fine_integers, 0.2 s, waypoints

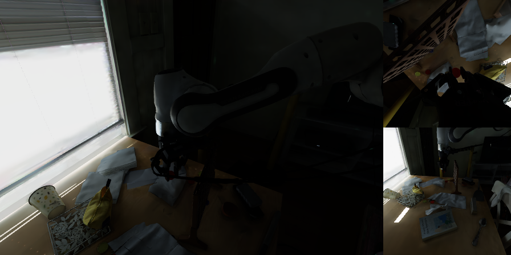R 642 311 193, -7 8 -99, 23 97 6, 31. Camera 292 589 668, 58 -61 -54, -72 -70 2
64215,31050,19301,-3453,-30461,-1131,3068

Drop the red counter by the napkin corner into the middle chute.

60371,27675,25913,-7,-33329,-115,3
